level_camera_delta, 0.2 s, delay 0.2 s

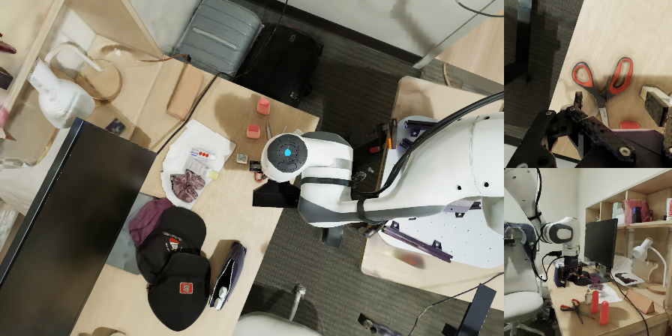R 64 880 67, 1 100 -2, -100 1 4, 76. Camera 1006, 0 100 8, 100 0 0

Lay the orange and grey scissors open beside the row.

R505497503502500500501
